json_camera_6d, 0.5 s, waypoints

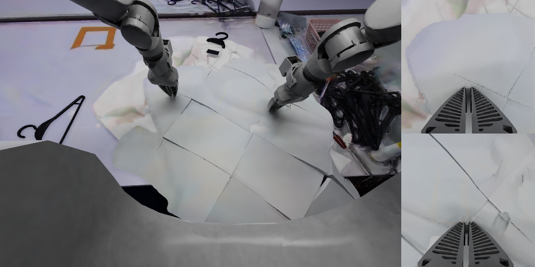R 294 -103 669, -4 26 97, 98 -19 9, 7. L -122 -174 701, 5 25 97, 99 13 -9, 9. Base. Head 0 60. Camera 653, -1 -51 -86
{"right": {"position": [0.294, -0.103, 0.669], "rotation": [-0.205, -0.948, 0.244, 0.978, -0.189, 0.086], "gripper": 0.007}, "left": {"position": [-0.122, -0.174, 0.701], "rotation": [0.150, -0.959, 0.242, 0.987, 0.132, -0.088], "gripper": 0.009}, "base": [0.000, 0.000, 0.000], "head": [0.000, 1.039]}

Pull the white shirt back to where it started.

{"right": {"position": [0.288, -0.107, 0.672], "rotation": [-0.197, -0.951, 0.237, 0.979, -0.180, 0.093], "gripper": 0.007}, "left": {"position": [-0.127, -0.173, 0.703], "rotation": [0.154, -0.956, 0.248, 0.987, 0.136, -0.085], "gripper": 0.009}, "base": [0.000, 0.000, 0.000], "head": [0.000, 1.038]}
